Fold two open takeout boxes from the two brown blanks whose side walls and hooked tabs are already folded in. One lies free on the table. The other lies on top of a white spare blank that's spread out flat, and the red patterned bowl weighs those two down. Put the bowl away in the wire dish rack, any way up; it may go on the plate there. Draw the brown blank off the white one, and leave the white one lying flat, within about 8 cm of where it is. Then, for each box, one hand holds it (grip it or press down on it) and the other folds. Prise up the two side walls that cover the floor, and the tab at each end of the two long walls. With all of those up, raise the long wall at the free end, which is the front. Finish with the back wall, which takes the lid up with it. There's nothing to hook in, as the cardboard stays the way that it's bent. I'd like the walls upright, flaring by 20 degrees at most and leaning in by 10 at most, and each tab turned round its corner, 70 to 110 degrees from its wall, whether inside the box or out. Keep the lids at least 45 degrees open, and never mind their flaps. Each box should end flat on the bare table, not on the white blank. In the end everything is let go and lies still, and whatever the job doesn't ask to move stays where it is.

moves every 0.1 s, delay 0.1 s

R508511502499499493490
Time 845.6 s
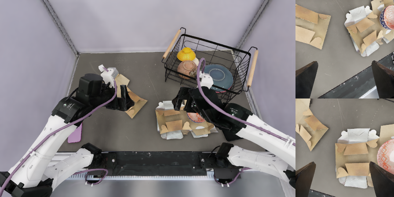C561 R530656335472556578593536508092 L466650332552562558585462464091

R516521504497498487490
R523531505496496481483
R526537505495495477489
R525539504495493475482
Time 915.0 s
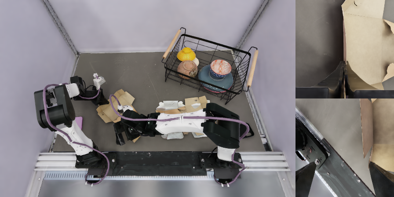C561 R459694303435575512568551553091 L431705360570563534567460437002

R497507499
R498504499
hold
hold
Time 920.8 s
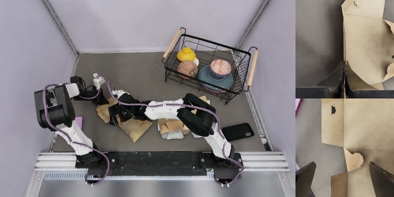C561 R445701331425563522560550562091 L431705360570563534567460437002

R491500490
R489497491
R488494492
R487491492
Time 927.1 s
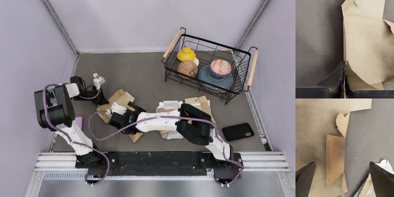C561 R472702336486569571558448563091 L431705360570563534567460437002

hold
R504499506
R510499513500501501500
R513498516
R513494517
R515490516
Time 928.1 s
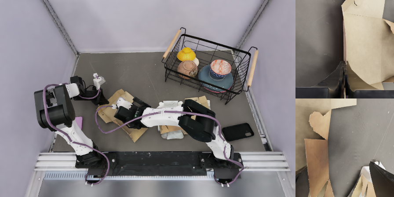C561 R479703345490568572558445560091 L431705361570563534567459437002

R505471507498498504500
R501474503498497504500
R502477502498497504500
R502480502498498504500
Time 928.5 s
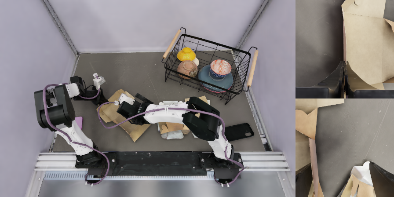C561 R482700347490568572558445560091 L431705361570563534567459438002

R502482501498498503500
R501483500499499503500
R500483499499499503500
R500483499499499503500
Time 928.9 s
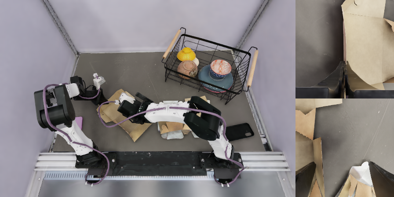C561 R482699348490569572558445561091 L431705361570563534567459438002

R500483499499499503500
R500485499499499503500
R499489499499499503500
R499496499
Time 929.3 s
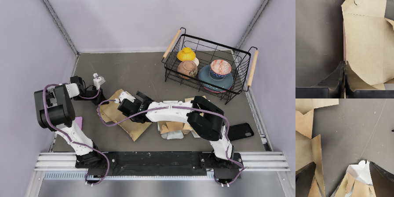C561 R482695348488568572559446561091 L431705361570563534567459438002

R499502498
R499505498
R499505498
R499504499
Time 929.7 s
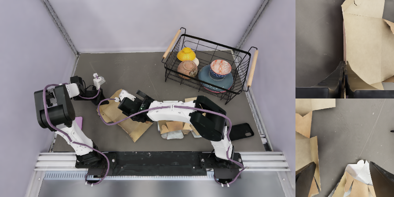C561 R482694348487569571559448561091 L431705361570563534567459437002

R499504499
R500504499
R500503500
R500503500
R499502501
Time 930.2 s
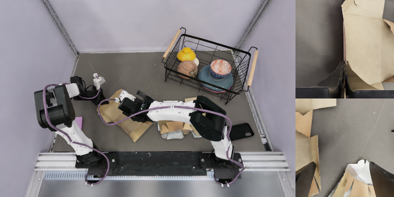C561 R483695348487569571559448562091 L431705361570563534567460437002

R499502500
R499501501
R499502501
R499502501
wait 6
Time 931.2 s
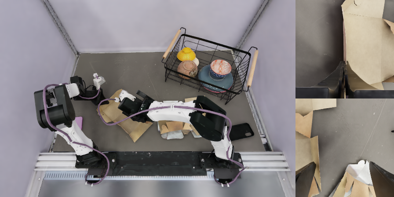C561 R482694348487569571559448561091 L431705361570563534567460437002

R494502494
R487502489500499499500
R474503493502497501500
R462501499504496504500
R464496503505497506500
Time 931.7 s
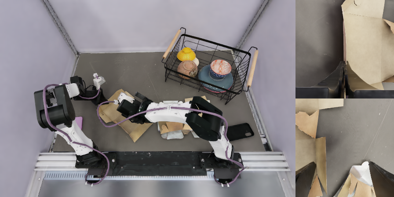C561 R480698347487570570557447563091 L431705361570563534567460437002

R465494507506497507500
R468491508506498507500
R467490508507497507500
R474489506506498506500
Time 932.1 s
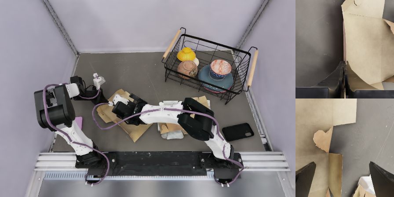C561 R472701348482568572557448563091 L431705361570563534567460437002

R477489504505498506500
R479488504505499505500
R478488504505499505500
R480488503505499505500
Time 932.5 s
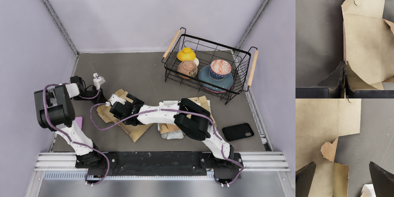C561 R467702349479565573557448563091 L431705361570563534567460437002

R485491503504499504500
R487493504504500503500
R489493504503500503500
R491494504503500503500
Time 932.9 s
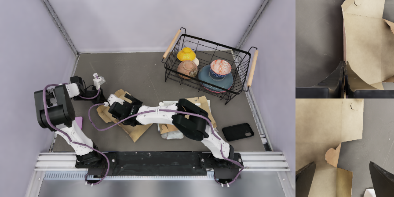C561 R465702350477564573557448563091 L431705361570563534567460437002

R493494505503500503500
R493494504503501503500
R495494503502501502500
R496495503
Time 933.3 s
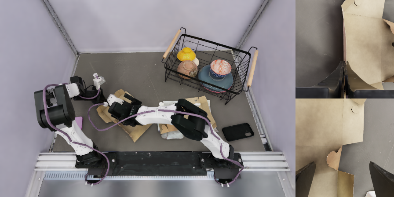C561 R464702350476563574558448563091 L431705361570563534567460437002

R497494503
R496494503
R496494503
R496493503
R497494502
R499494502
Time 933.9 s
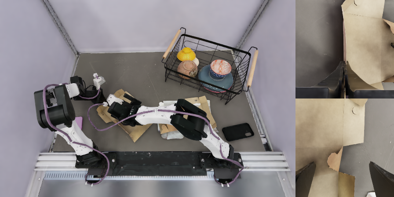C561 R463702350476563574558448563091 L431705361570563534567460437002

R500496501
R500498500
R500498500
hold
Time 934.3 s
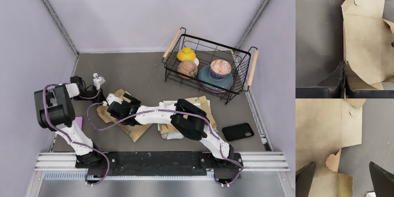C561 R463701351476562575559448562091 L431705361570563534567460437002

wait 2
R503500501
R506500503
R510500507
R513499511
R516496511
R518491514
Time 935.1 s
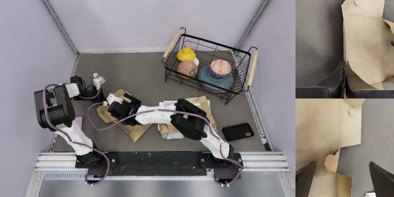C561 R464702352477562575558447562091 L431705361570563534567460437002

R516483512
R516480510499498502500
R512479507499498503500
R510481505499497504500
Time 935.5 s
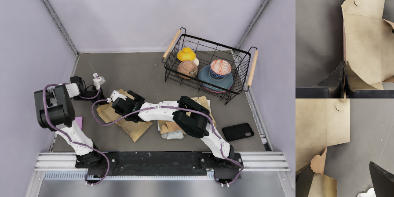C561 R469701356480562576558445560091 L431705361570563534567460437002

R508484504499497504500
R507488502499497503500
R504489501499497503500
R502490499499497504500
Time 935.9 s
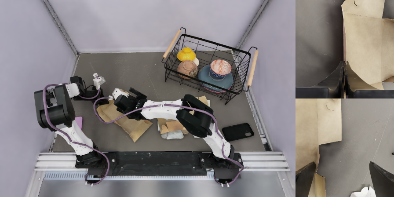C561 R471699358480562576558445560091 L431705361570563534567460437002

R501490498499497504500
R501489498499498504500
R500488499499498505500
R500488500499498504500
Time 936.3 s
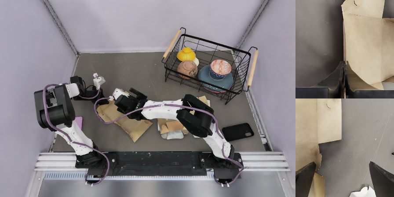C561 R472699358479562575557445561091 L431705361570563534567460437002

R499492500499499503500
hold
R500504499
R500505499
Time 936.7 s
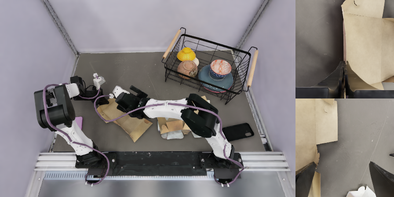C561 R471695358475561575559448562091 L431705361570563534567460437002

R501505499
R501505499
R501505499
R501505499
R501504500
R501504500
R501504500
R501504499
R501504500
R501504500
R502504500
R501504500
R501504500
R501503500
R501503500
hold
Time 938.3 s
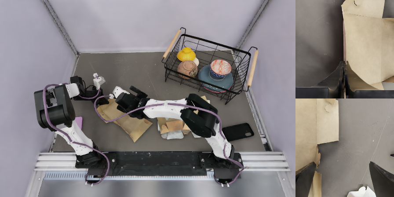C561 R471696358475562575558448562091 L431705361570563534567460437002

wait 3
R496498492
R492496484
R500498473498500498500
R507499463497501496500
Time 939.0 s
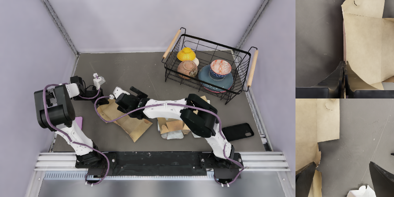C561 R472697356477563574557447563091 L431705361570563534567460437002

R509498468497501497500
R517496466496502496500
R521490467496503496500
R523485465496503497500
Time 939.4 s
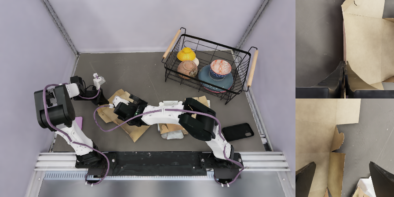C561 R474702346480569570552447567091 L431705361570563534567460437002

R521481464497502498500
R515481473
R514483478499503500500
R513485482499503499500
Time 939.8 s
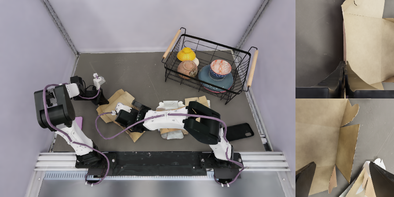C561 R479702336484573566549447570091 L431705361570563534567460437002

R513486484499503499500
R512485484
R511484485500502501500
R509483488
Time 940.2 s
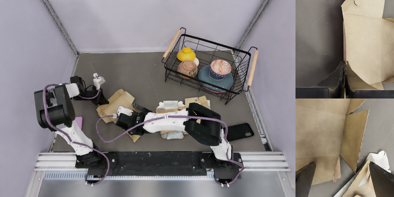C561 R482703332488576564547447571091 L431705361570563534567460437002

R507485491501502502500
R506488494501502503500
R506489495502502503500
R505490497502502503500
